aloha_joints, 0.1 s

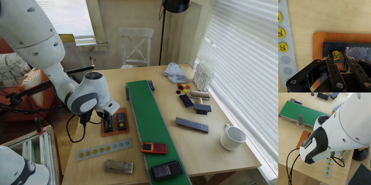R joints 20 17 -3 -155 2 172 34, 374 111 29, 0 -1 -100, 31 95 -1, 21. Camera 303 -359 679, 38 63 -68, 85 -53 -2
[0.352, 0.301, -0.057, -2.712, 0.034, 3.000, 0.599, 0.24]

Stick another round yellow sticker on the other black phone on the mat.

[0.360, 0.285, -0.062, -2.721, 0.032, 2.996, 0.595, 0.12]
